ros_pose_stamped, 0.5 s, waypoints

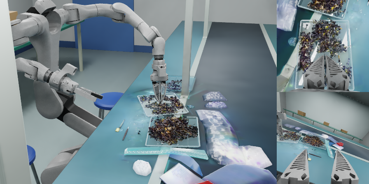R 370 -255 188, 94 1 -34, 12 -94 31, 119. L 587 186 21, 10 -23 -97, -92 -39 0, 5. Camera 927 -1674 805, -23 90 -36, 97 25 0
right_pose: {position: {x: 0.3696, y: -0.2550, z: 0.1877}, orientation: {x: 0.808, y: 0.140, z: 0.565, w: 0.093}}
right_gripper: {position: 0.1191}
left_pose: {position: {x: 0.5873, y: 0.1865, z: 0.0205}, orientation: {x: 0.828, y: -0.546, z: 0.104, w: 0.068}}
left_gripper: {position: 0.0053}

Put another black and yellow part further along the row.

left_pose: {position: {x: 0.5876, y: 0.1868, z: 0.0512}, orientation: {x: 0.828, y: -0.546, z: 0.103, w: 0.068}}
left_gripper: {position: 0.0000}
